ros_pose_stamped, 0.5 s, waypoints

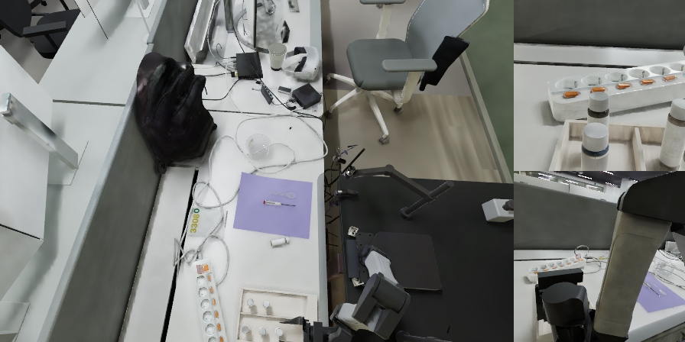R 318 262 58, 99 0 -12, 0 -100 4, 52. Camera 415 208 1155, 2 -45 -89, -100 -6 0
pose: {position: {x: 0.3183, y: 0.2618, z: 0.0578}, orientation: {x: 0.747, y: 0.013, z: 0.664, w: 0.014}}
gripper: {position: 0.0517}

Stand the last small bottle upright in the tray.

pose: {position: {x: 0.2687, y: 0.2262, z: 0.0921}, orientation: {x: 0.777, y: 0.057, z: 0.625, w: 0.055}}
gripper: {position: 0.0390}
